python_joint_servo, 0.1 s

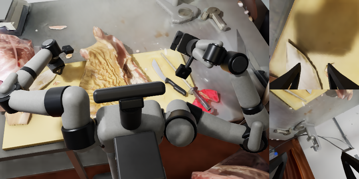R joints 40 73 125 -140 31 -38 -92, 278 -245 378, 78 1 -63, 29 88 38, 89. L joints -50 52 -47 -97 -3 59 -66, 506 296 69, 10 -3 -99, -84 -54 -7, 43. Camera -364 48 1040, 58 -9 -81, -16 -99 0
right.servo_j([0.698, 1.269, 2.179, -2.441, 0.543, -0.666, -1.603])
right.gripper.move(0.089)
left.servo_j([-0.870, 0.914, -0.813, -1.692, -0.050, 1.028, -1.150])
left.gripper.move(0.043)

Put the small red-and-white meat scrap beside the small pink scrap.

left.servo_j([-0.878, 0.980, -0.848, -1.744, -0.035, 1.031, -1.173])
left.gripper.move(0.044)
